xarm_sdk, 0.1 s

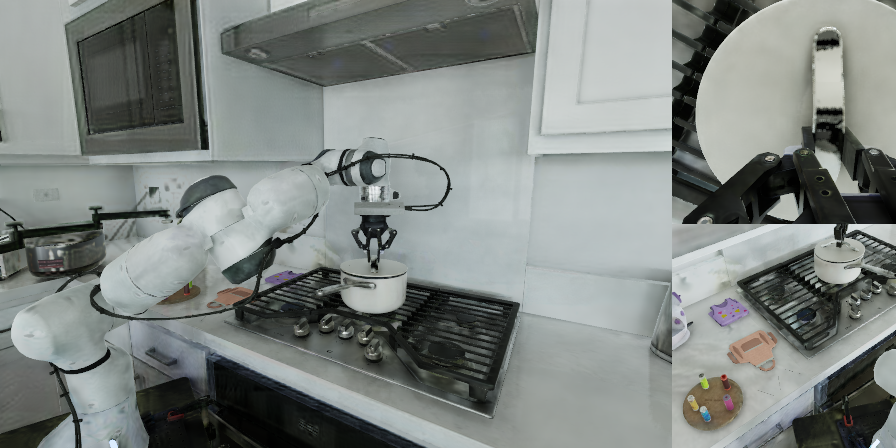R -44 -692 193, 0 -1 -100, 60 80 0, 22. Camera -811 -56 465, 82 -54 -17, -55 -84 -1
arm.set_servo_cartesian([-43.7, -692.2, 192.9, -179.7, 0.5, 143.1])
arm.set_gripper_position(212)

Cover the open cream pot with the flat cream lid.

arm.set_servo_cartesian([-44.1, -691.6, 188.5, -180.0, 0.0, 143.1])
arm.set_gripper_position(3)
